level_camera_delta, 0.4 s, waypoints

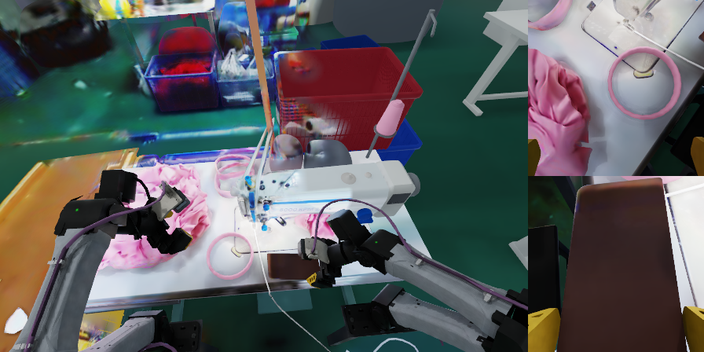R 112 722 239, -65 76 1, 4 3 100, 75. L -244 578 298, 43 83 35, 68 -5 -73, 93. Camera 907, -2 78 62, 100 3 0

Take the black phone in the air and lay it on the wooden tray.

R427439511503498512460 L559513476509546488500
